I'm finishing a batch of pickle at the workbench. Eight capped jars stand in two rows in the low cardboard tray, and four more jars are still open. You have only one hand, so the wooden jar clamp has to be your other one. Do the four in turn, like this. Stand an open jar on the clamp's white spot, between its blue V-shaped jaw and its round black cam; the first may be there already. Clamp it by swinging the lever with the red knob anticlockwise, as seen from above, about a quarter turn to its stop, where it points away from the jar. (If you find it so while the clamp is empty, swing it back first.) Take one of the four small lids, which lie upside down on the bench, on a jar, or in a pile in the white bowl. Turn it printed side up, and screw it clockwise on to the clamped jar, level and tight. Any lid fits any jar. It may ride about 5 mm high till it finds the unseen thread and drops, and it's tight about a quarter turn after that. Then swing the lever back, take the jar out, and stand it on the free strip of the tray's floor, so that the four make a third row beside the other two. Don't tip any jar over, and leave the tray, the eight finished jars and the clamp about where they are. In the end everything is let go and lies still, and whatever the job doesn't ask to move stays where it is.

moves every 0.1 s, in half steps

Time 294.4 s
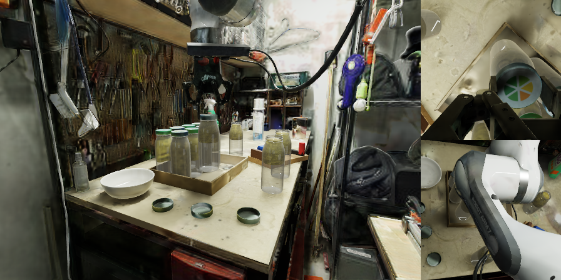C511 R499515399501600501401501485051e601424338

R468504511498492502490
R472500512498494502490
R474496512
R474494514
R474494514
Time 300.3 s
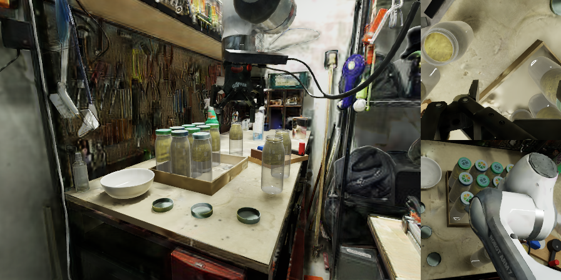C511 R521520395500600498403499477087e617419333

R596496492506490499500
R598498490506490499500
R604502488504488499500
R587500494504490499500
R579510496504490501500
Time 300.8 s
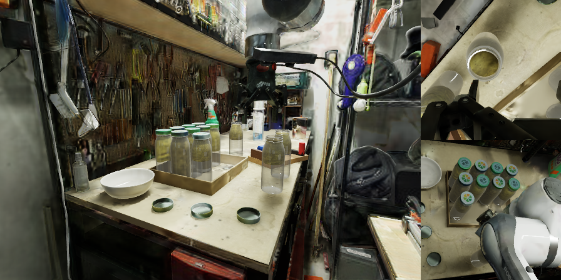C511 R535520393500600497404499474087e629418327

R567518496506492501500
R559522498506492499500
R545528501506494499500
R532528506504494499500
R522526508504494499500
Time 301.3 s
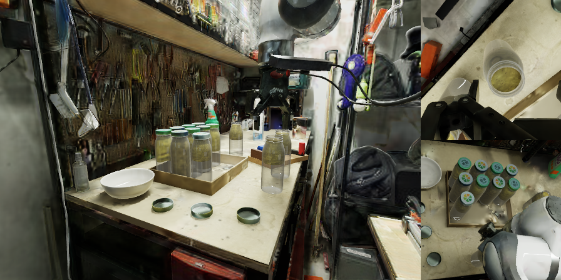C511 R542525391500600498404499472087e634419325

R519524510504494499500
R515520511504496499500
R515520513504496499500
R513520514504496497500
R513520514504496497500
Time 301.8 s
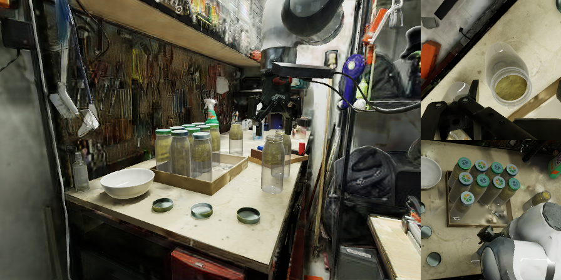C511 R543528391499600498404498472087e634419325

R511516514504496497500
R509512514504496497500
R508506517504496497500
R508504517504496497500
R508504517504496497500
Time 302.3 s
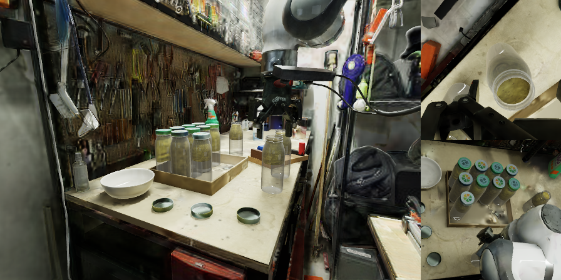C511 R544530391499600498404499471087e634419325

R507504515504496497500
R504502509
R501500504
hold
hold
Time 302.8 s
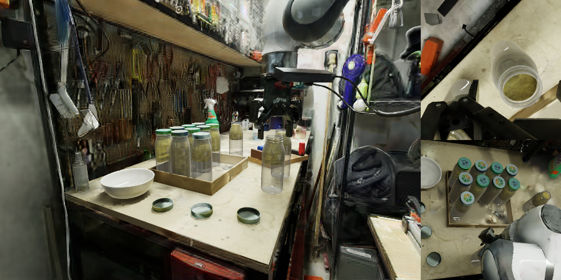C511 R545530392500600500405500470087e634419325

hold
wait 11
R500500500500500500460
R500500500500500500460
R500500500500500500460
R500500500500500500460
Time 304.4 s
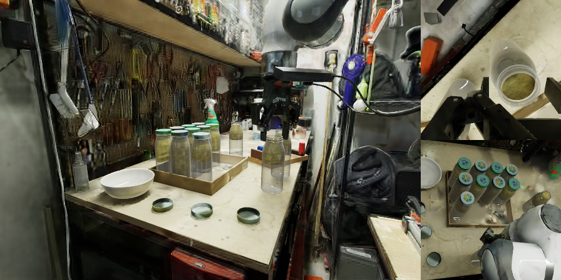C511 R544530392500600500405500470061e634419325

R500500500500500500460
R500500500500500500460
R500500500500500500460
R502502500500500500460
R502500500500500500460
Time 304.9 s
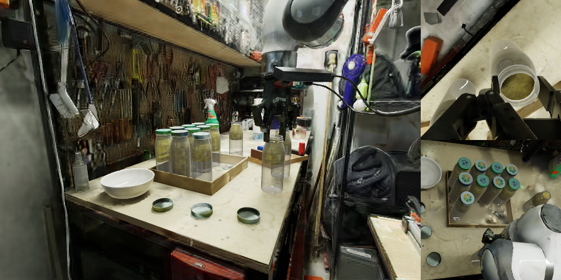C511 R544530392500600500405500470047e634419326

R502502500
R502500500
R502502500
hold
R499468504
R495436507
R483422526500498500490
R472416543500496500490
R461432559500494498490
R454450571498492498490
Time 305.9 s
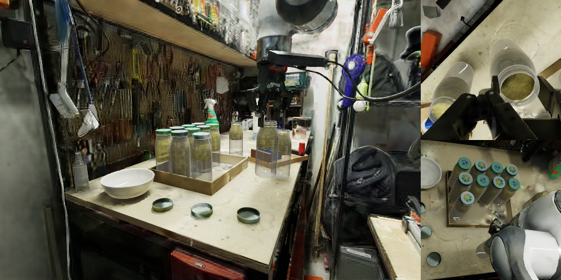C511 R541520397499600502405499469047e634419326

R445468579497492496490
R451484559495492495490
R452486561493492495490
R450484566493492497490
R448478574492492500490
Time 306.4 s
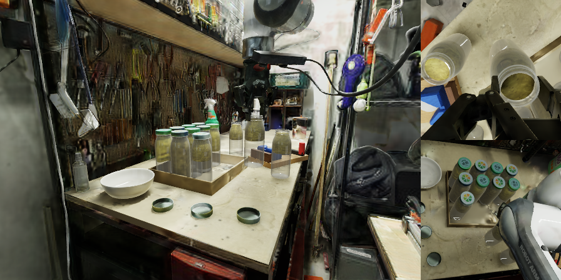C511 R534517412500600503407501464047e622419333

R463472585492492500490
R476472591492490500490
R488474578494492499490
R505474574494492501490
R521474569492492502490
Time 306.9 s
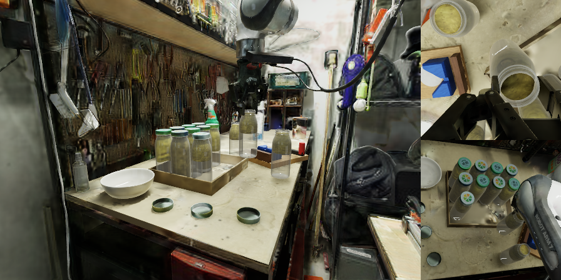C511 R533514428501600503408502460047e613421339

R530472565492492502490
R544470564492492502490
R550470561492492502490
R553470558493490504490
R535476540493492504490
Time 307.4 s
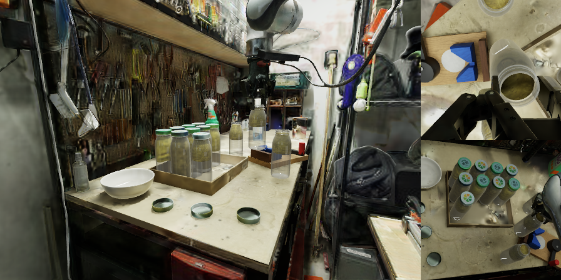C511 R544510441502600503410503456047e612422343

R537478539493492504490
R539478541493492504490
R548476551495492503490
R537478541495494503490
R540478545495494503490
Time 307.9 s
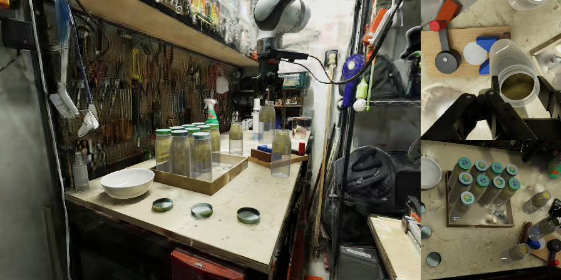C511 R555507450502600503412503453047e613422345

R540478547493492504490
R546478552493492504490
R536480544493494506490
R529490541495494505490
R521498532495494505490
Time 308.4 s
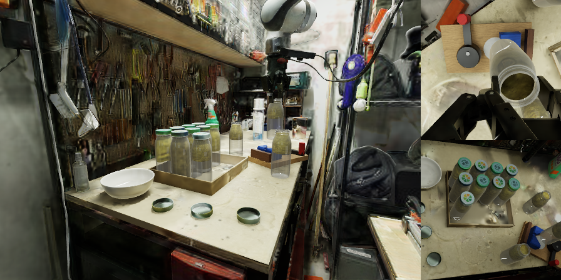C511 R565505459502600502413503450047e612423348

R516502529495494503490
R511502524495494503490
R502506518495494505490
R496510511495496505490
R491512506495496505490
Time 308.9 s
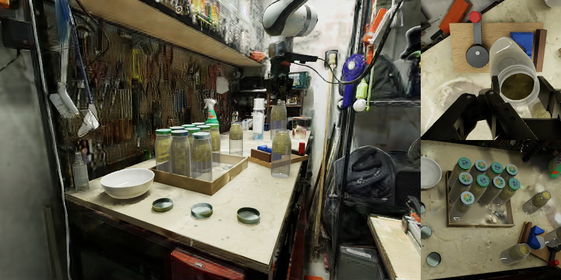C511 R569507462503600501415503448047e611424350

R489512506497496505490
R489512506497498507490
R489512508497498507490
R491510508500498508490
R489506508500498508490
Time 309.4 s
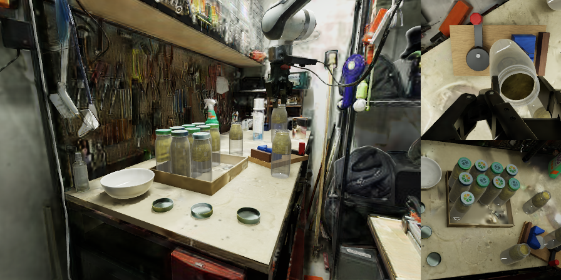C511 R570510463504600500415503448047e610425351

R487502507500498508490
R487500505500498508490
R487498505500498508490
R487498505500498508490
R489498506499500506490
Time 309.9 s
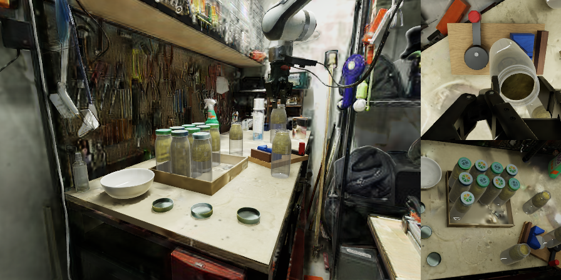C511 R569510463502600500415501447047e610425352

R493500504
R495500503
R495500503
R494498501
R496498503
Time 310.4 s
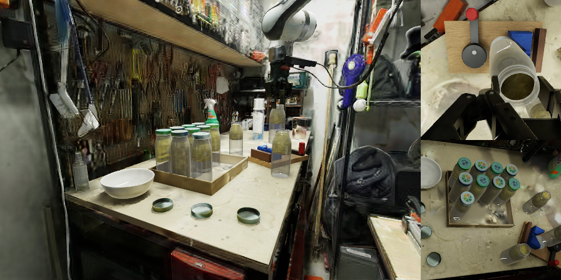C511 R568511463500600499415500447047e610425352

hold
hold
hold
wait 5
R501522496
R499540496
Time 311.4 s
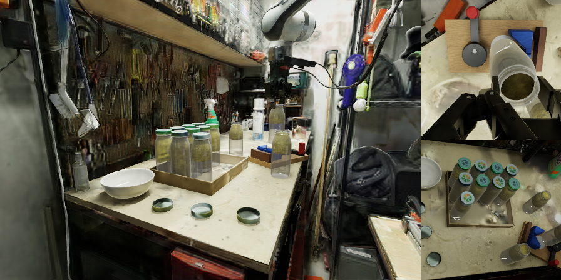C511 R568511464500600499415500447047e609426353

R502554498
R502548498
R502546498
R502538498
R501534496
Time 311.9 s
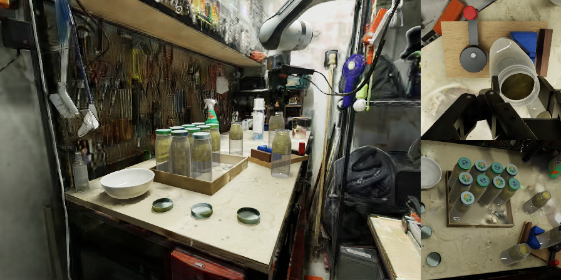C511 R568518464502600498415500448047e607427354

R501530496
R503528495
R503528495
R503528495
R503528495
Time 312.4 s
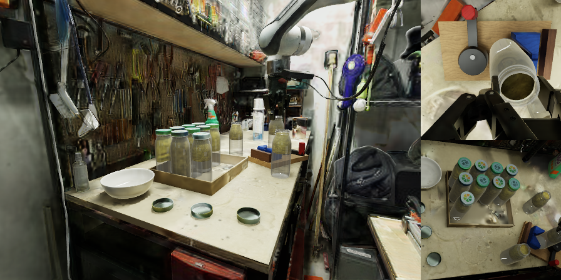C511 R568522464502600498415500448047e607427355

R501522496
R501514496
R501510496
R503506495
R503506495
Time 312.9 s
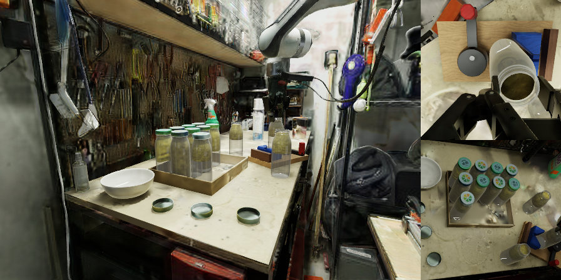C511 R568524464502600498415500448047e606428355

R503506495
R503504493
R502504491
R502504491
R501504494
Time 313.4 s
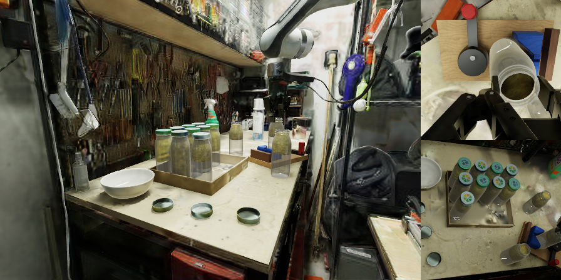C511 R568524464501600499415500447047e607427355

R501504494
R499504494
R499502496
R499502496
R499502496
R499502496
R499502496
R499502496
R499502496
R499502496
R499502496500498500517
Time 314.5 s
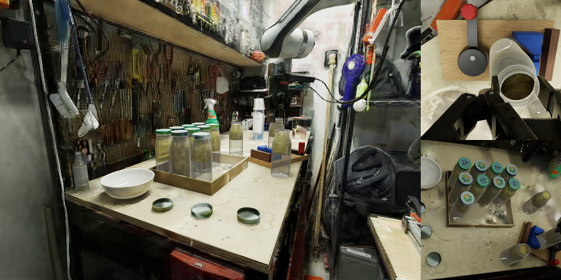C511 R568524464500600500415500447047e607427354

R499502496500498500517
R499500496500500500517
R502498500500500500512
R509458506
R514422507
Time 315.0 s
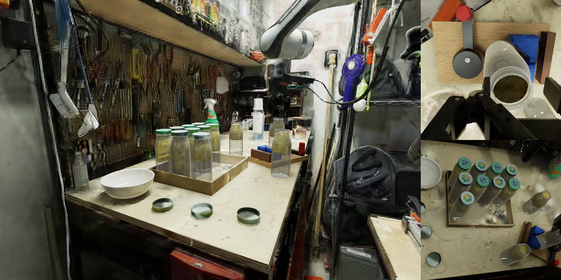C511 R567525462500600499416499446064e608426354

R527418502
R543426499
R560454494
R571480489
R586502482
